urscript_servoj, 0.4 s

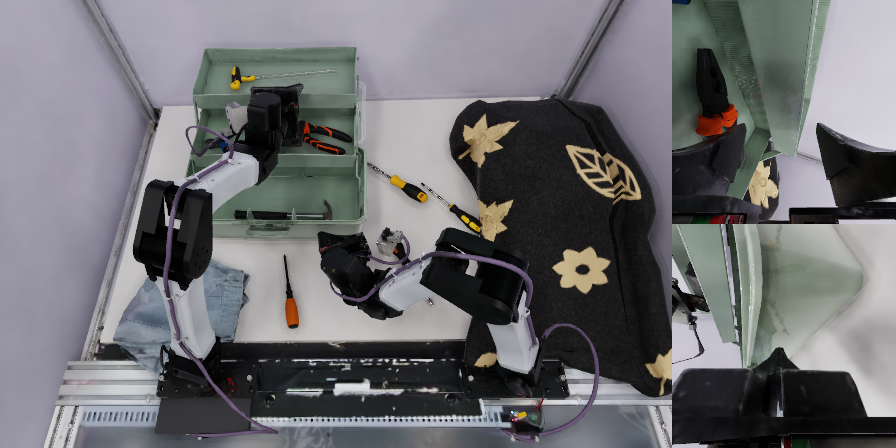R joints 63 115 47 40 49 99, 302 72 75, 93 19 -31, -25 -27 -93, 0. L joints -18 112 79 13 -13 -94, 565 131 211, 94 -7 -34, 34 -3 94, 84. Camera -175 10 948, 50 4 -86, 1 -100 -4
servoj([1.1020, 2.0126, 0.8280, 0.6984, 0.8538, 1.7278]) # right
rq_move(255) # right
servoj([-0.3066, 1.9607, 1.3805, 0.2197, -0.2212, -1.6410]) # left
rq_move(4) # left

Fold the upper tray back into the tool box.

servoj([1.0883, 2.0463, 0.8798, 0.6816, 0.8691, 1.7245]) # right
servoj([-0.2815, 2.1043, 1.4559, 0.4095, -0.1823, -1.6040]) # left
rq_move(1) # left
